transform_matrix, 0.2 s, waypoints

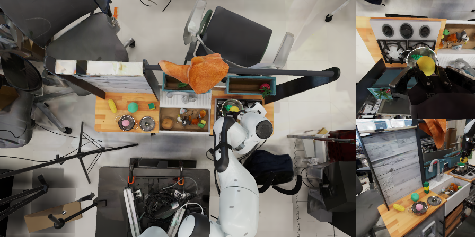R 679 -366 143, 26 3 -96, -9 100 0, 48. Camera 567 -58 1123, 5 -1 -100, 9 -100 1
matrix: -0.961 -0.090 0.263 0.679 -0.086 0.996 0.028 -0.366 -0.265 0.005 -0.964 0.143; gripper: 0.048

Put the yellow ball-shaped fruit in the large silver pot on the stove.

matrix: -0.960 -0.088 0.266 0.680 -0.085 0.996 0.025 -0.368 -0.267 0.001 -0.964 0.134; gripper: 0.008
